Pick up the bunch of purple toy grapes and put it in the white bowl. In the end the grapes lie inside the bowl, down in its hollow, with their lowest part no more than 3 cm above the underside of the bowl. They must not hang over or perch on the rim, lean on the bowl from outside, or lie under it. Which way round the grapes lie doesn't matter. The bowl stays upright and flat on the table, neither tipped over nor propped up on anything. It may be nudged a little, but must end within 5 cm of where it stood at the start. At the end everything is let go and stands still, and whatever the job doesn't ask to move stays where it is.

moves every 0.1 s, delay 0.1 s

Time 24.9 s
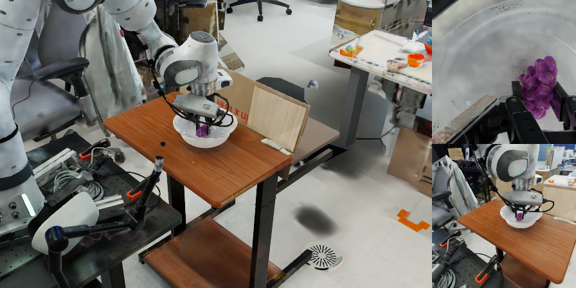C535 R491704563498599517405493530032e421564499

R506505503
R506503503
R505504502
R503504502
R501503500
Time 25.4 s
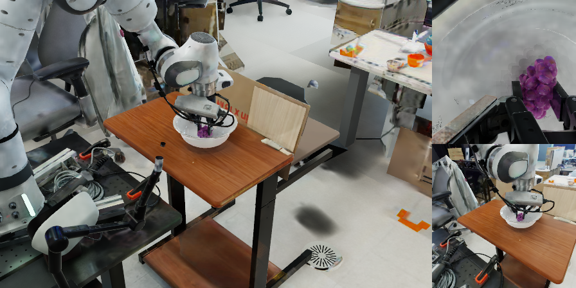C535 R493705563500599516405495530032e422565500

R500503499
R500503499
R500503499
R499502499500500500531
R499502499500500500531
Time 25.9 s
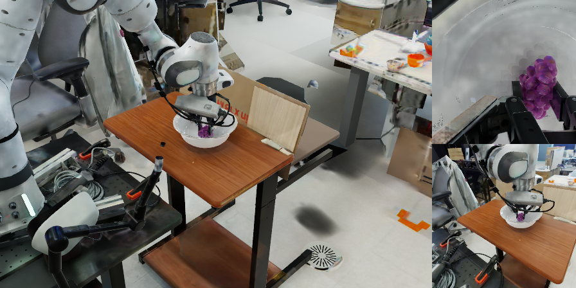C535 R493705564500599516405495531032e422565501

R499500499500500500531
R499498499500500500523
R500482500500500500514
R501468500500500500505
R500446500
